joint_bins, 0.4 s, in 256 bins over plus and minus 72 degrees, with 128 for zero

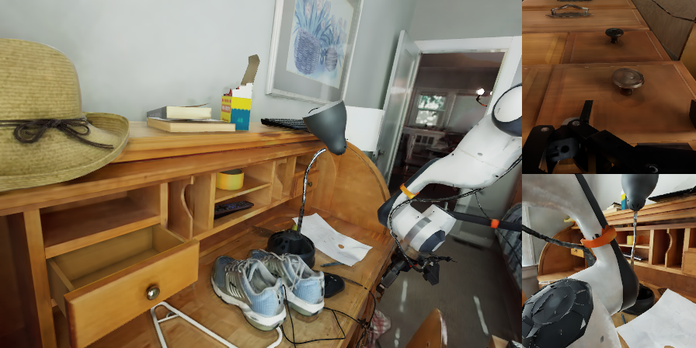R joints -64 51 14 -115 53 171 -105, 361 -446 91, 33 3 -94, 7 100 5, 89. Camera 354 465 669, 50 -82 -27, -83 -54 11

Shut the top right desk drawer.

128 128 128 128 128 128 128 255
